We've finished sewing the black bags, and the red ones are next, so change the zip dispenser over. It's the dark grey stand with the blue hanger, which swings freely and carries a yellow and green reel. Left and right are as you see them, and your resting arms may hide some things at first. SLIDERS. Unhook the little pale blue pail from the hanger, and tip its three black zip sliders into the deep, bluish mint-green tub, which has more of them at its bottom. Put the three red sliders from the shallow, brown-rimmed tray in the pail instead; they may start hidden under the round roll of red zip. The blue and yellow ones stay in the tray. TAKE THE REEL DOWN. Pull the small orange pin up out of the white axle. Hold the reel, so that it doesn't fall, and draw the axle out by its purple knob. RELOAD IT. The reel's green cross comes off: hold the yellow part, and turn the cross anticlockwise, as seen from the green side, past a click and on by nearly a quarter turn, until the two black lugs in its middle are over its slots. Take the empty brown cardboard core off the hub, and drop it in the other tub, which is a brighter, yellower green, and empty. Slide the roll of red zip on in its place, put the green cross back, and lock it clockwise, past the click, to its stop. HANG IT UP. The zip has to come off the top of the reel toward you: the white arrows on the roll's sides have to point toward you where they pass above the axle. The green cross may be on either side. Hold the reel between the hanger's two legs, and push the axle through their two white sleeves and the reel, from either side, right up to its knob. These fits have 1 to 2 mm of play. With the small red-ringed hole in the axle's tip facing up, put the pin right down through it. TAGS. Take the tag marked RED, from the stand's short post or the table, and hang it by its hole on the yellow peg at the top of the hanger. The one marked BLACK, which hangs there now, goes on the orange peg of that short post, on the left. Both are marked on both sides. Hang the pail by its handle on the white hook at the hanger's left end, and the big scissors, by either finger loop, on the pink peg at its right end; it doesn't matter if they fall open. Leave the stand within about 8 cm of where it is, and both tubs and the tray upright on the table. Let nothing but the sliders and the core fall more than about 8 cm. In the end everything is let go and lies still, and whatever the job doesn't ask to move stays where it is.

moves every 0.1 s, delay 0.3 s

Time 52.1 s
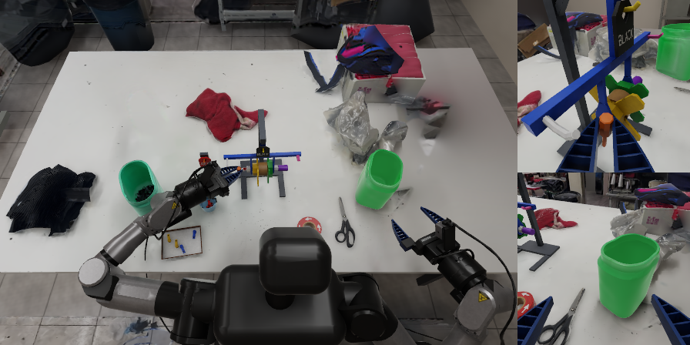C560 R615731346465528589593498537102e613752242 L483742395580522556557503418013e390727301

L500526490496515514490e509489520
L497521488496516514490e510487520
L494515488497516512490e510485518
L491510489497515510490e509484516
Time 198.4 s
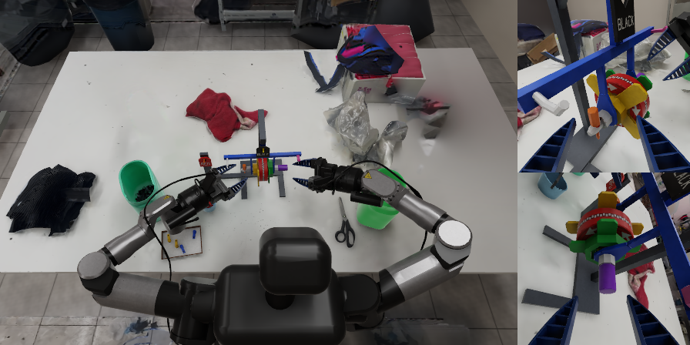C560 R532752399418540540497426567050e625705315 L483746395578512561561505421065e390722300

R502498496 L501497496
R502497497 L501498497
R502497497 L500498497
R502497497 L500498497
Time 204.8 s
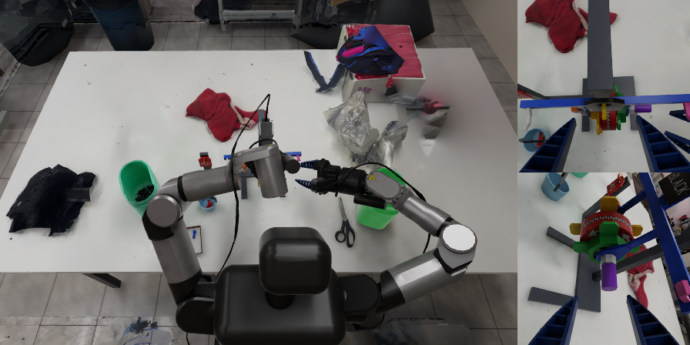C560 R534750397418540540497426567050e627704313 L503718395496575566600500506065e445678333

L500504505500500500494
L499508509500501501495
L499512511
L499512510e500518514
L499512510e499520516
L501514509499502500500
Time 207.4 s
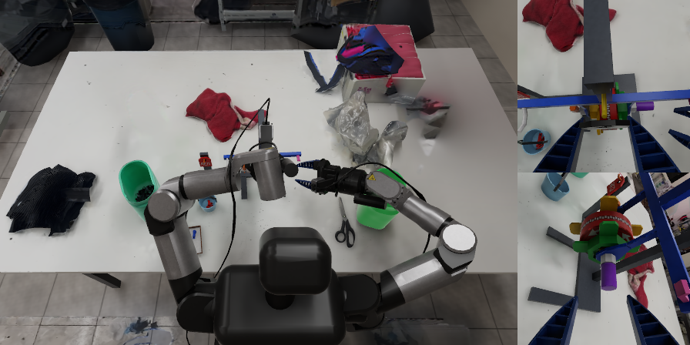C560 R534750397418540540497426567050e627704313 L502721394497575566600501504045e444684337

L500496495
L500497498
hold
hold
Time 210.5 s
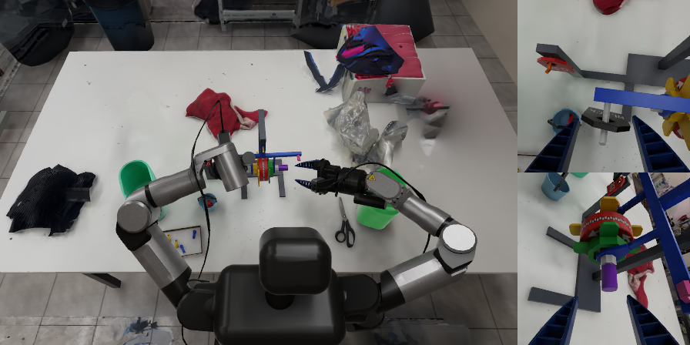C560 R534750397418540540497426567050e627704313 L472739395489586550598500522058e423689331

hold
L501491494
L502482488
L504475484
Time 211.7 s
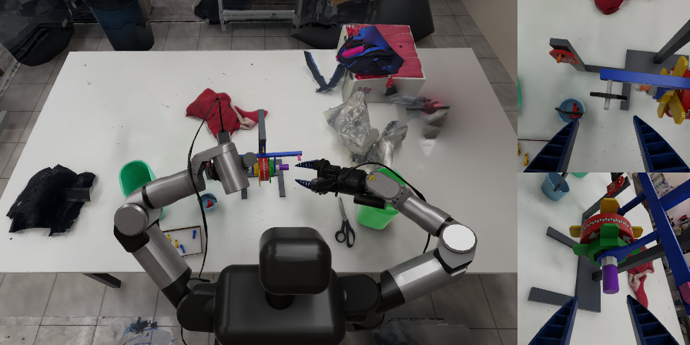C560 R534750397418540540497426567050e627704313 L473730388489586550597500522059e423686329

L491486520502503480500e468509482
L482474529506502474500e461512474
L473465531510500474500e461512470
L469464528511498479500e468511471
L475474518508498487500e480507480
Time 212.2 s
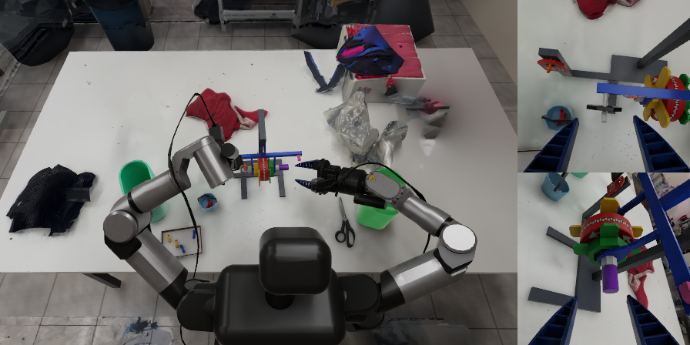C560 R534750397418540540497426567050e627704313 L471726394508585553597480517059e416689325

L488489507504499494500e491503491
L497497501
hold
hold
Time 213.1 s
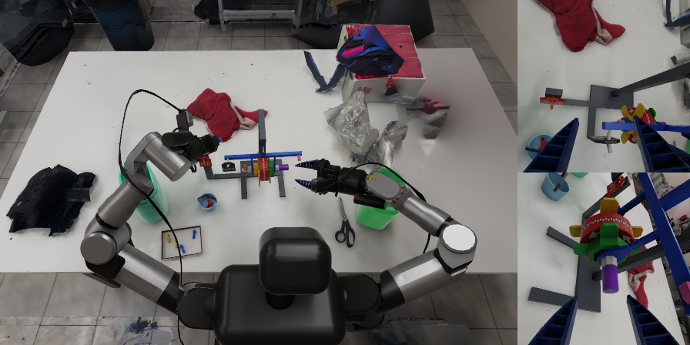C560 R534750397418540540497426567050e627704313 L461714403528572564588454513059e404693315

L477556507504500520500e492517502
L480555503505503521500e492518501
L485549499505505519500e492518500
L491541495505505515500e493516499
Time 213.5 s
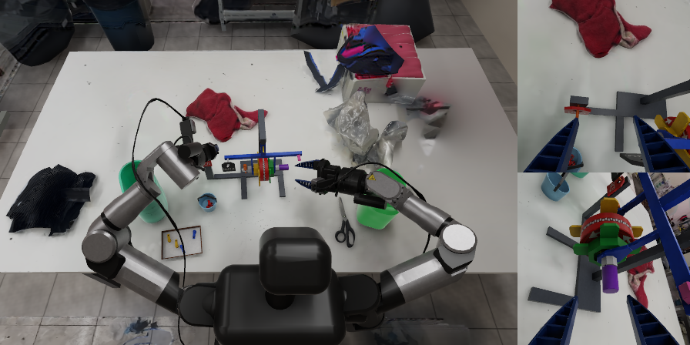C560 R534750397418540540497426567050e627704313 L453729406511573567595473514059e402697315

L496530494504505511500e494512498
L500518495502504506500e496508499
L500507498e498503499
hold
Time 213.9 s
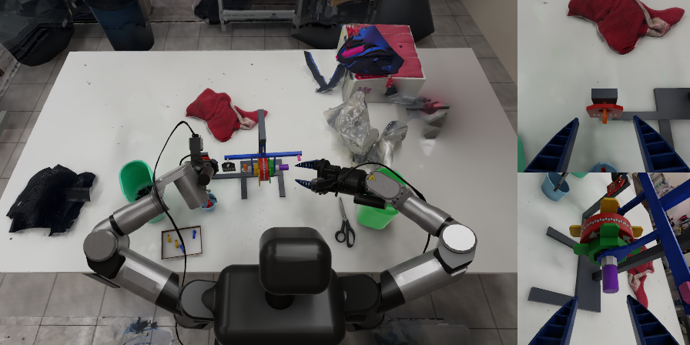C560 R534750397418540540497426567050e627704313 L448747406497569572600497507059e400703315

hold
hold
hold
L500503505
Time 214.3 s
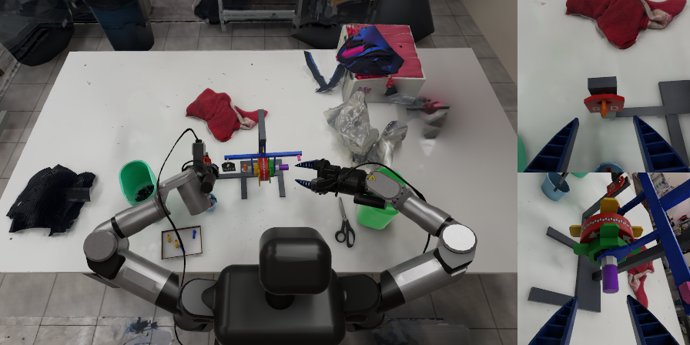C560 R534750397418540540497426567050e627704313 L448750405497568573600500504059e399705315

L500507510
L499511511
L499512510
L499511511
L499511511
L499507506500499500471
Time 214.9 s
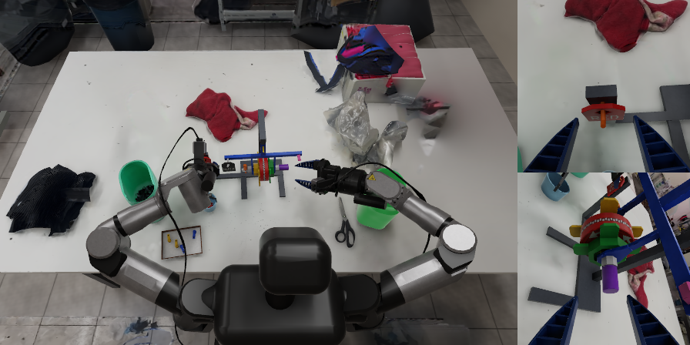C560 R534750397418540540497426567050e627704313 L448753409497568574600500504059e399706317

L499504501500499500471
L499501500500500500482
L500502500500500500485
L500502500500500500485
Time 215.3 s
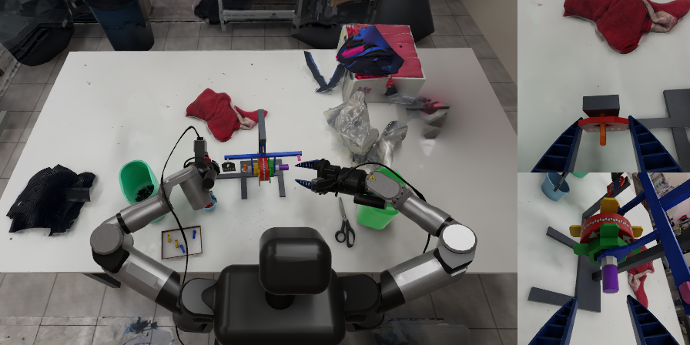C560 R534750397418540540497426567050e627704313 L448755412496567574600500505047e400708319

L500502499499500500485
L500499498
L500496496
L500495493
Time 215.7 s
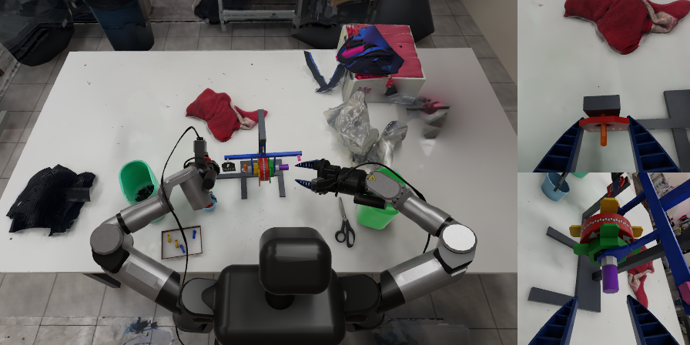C560 R534750397418540540497426567050e627704313 L448755412496567574600500505045e400708319

L500494492
L501494492
L500495495
L500496495
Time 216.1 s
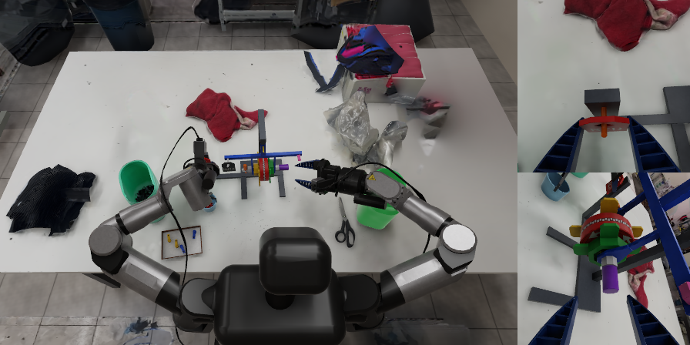C560 R534750397418540540497426567050e627704313 L448755410496568573600500505045e400707318

L500496494
L501496494
L501495495
L500496496
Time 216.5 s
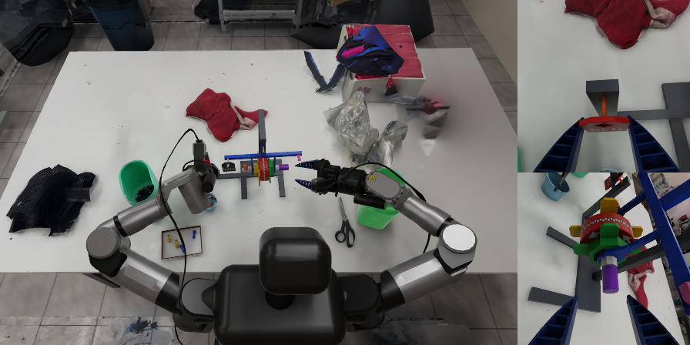C560 R534750397418540540497426567050e627704313 L448754407496568573600500505045e399706316

L500493493
L500491489
L501490490
L501492492
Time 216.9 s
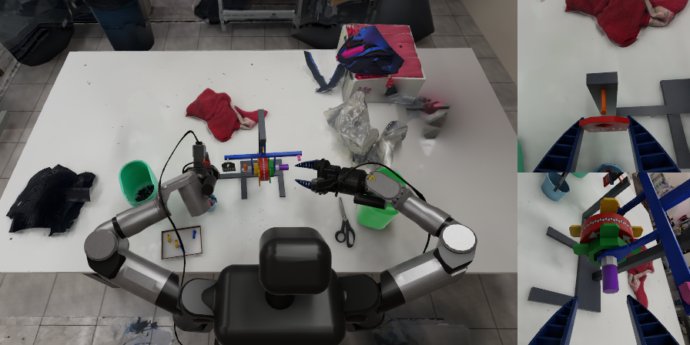C560 R534750397418540540497426567050e627704313 L448753405496568573600500505045e399705315

L501495496
L500496499
L500498500
L500498500
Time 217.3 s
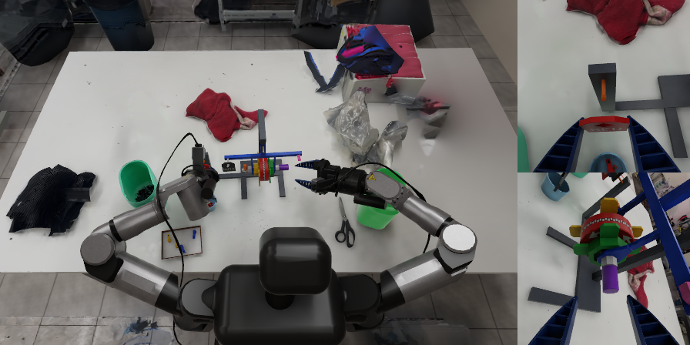C560 R534750397418540540497426567050e627704313 L448751401496568573600500505045e398704313

L500498500
L499498501
L500498501
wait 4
L500494496e500497498
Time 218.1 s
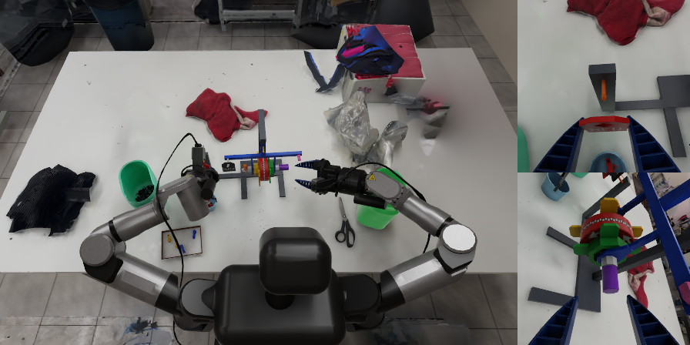C560 R534750397418540540497426567050e627704313 L448750401497568573600500505045e398703312

L501480486e499491492
L502465472499499500490e498484484
L502456461e497481478
L502457456500501500490e496483474
L501467459499501500490e496488476
L501480473e498493485
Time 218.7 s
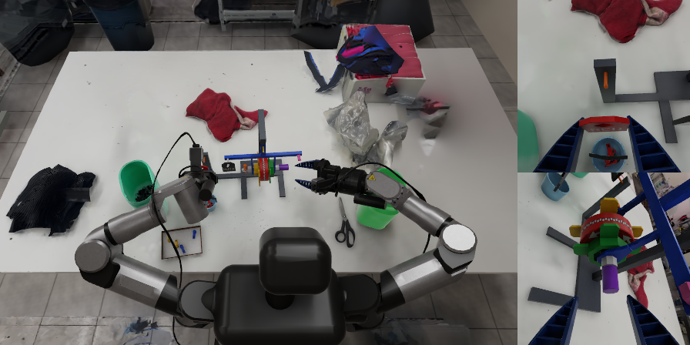C560 R534750397418540540497426567050e627704313 L448741392496569572600500506045e397700308

L501491489e499498493
L500499497
hold
hold
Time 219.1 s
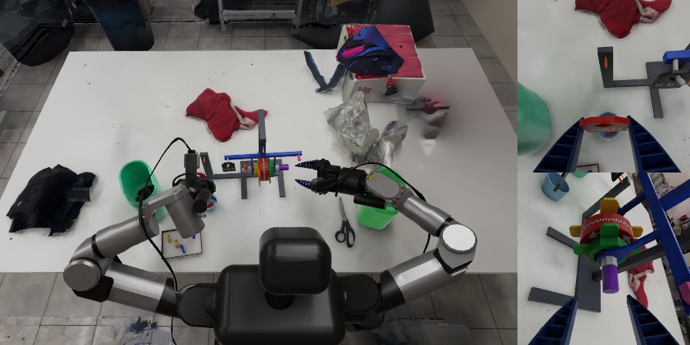C560 R534750397418540540497426567050e627704313 L449730379496570571600500506045e396695301

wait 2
L504500501e501499503
L514497506499501498490e506497513
L527492513498502496490e514494525
L539489518497502495490e523491536
L549487519496502496490e533486542
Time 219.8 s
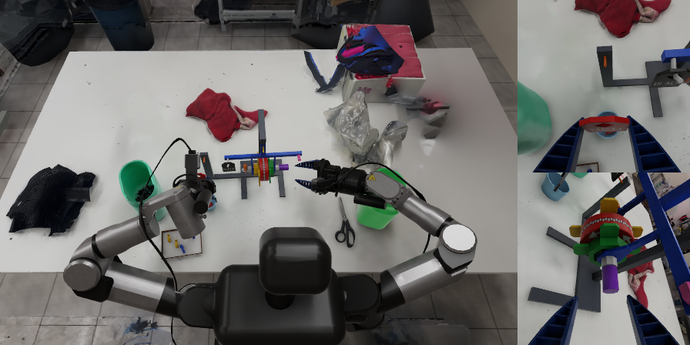C560 R534750397418540540497426567050e627704313 L450729379497570571600500505045e398694303

L557487518496502497490e542483543
L562488515497502499490e551480539
L563490511497501501490e557479533
L560491507498499503490e560479526
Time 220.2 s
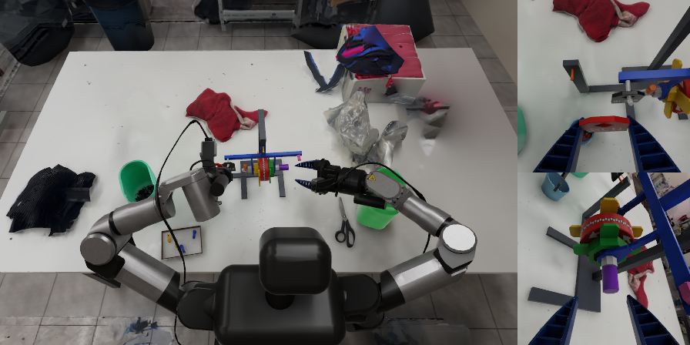C560 R534750397418540540497426567050e627704313 L467725387503574568600494503045e408690316

L554493503499498504490e558481517
L545495500500499504490e551485510
L533496499500499504490e539489504
L519498499e525494502
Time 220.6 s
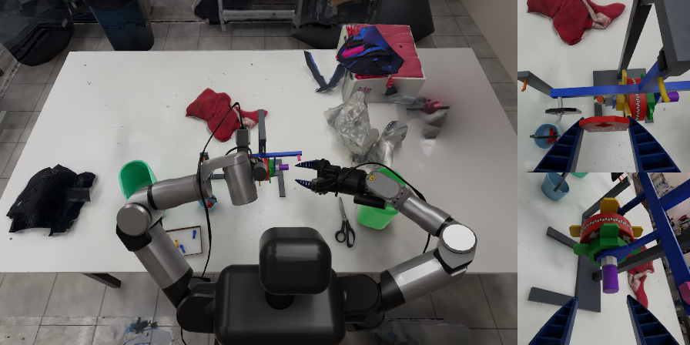C560 R534750397418540540497426567050e627704313 L491722391501576565600495503045e429682330

L508499499e510497500
hold
hold
hold
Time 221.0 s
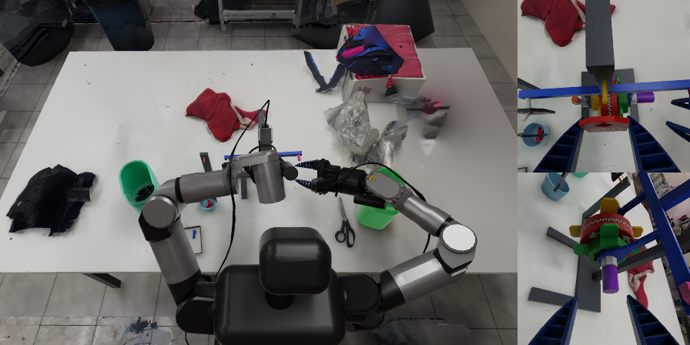C560 R534750397418540540497426567050e627704313 L503721391498576565600499504045e443678332

hold
L501500503
L501500507
L500501511
L499503514e503516514
L499505514e503519516
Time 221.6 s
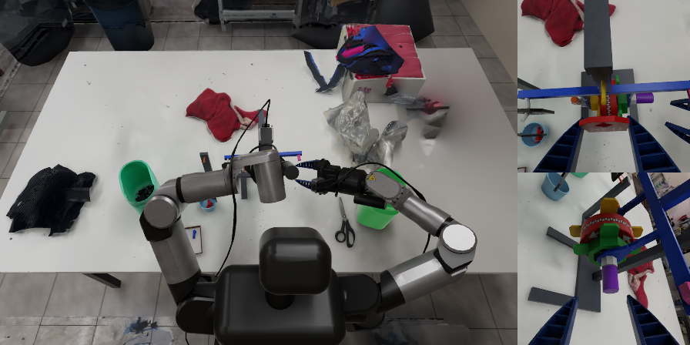C560 R534750397418540540497426567050e627704313 L503720392498576565600499505045e444679333

L501508512
L500507509
L500506507
L499504504500500500515
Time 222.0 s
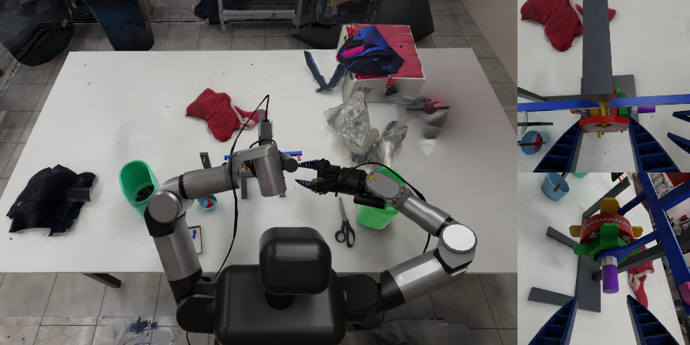C560 R534750397418540540497426567050e627704313 L503721397497576565600500505045e445683336

L499502502500500500515e500506504
L499501501500500500512e501505504
hold
hold
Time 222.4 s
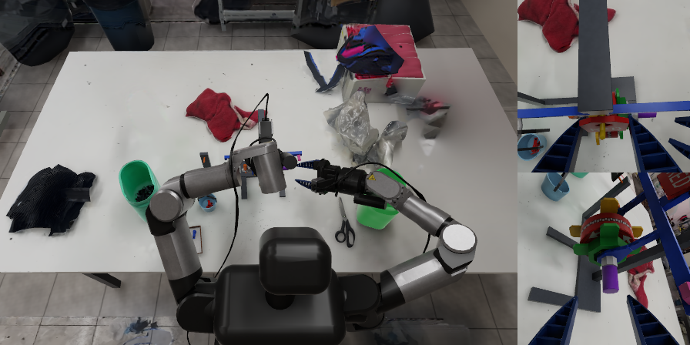C560 R534750397418540540497426567050e627704313 L503723399498576565600499505052e445684337

hold
hold
L500492493
L500483485
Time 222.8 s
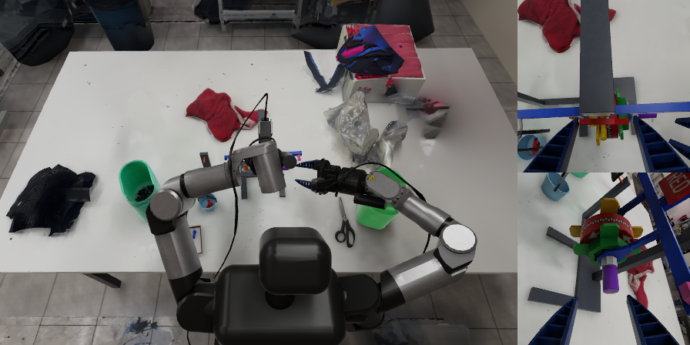C560 R534750397418540540497426567050e627704313 L503723399498576565600499505059e445685338

L502477479
L502477478
L501486487
L501494496
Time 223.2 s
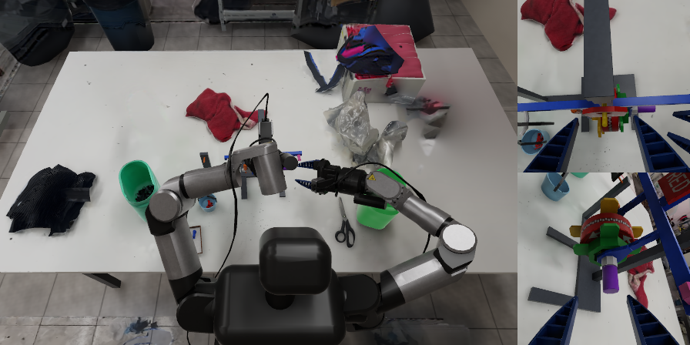C560 R534750397418540540497426567050e627704313 L503719395497577564600500505059e445684337

hold
hold
L493501501e493502500
L476504503501500499500e475507500
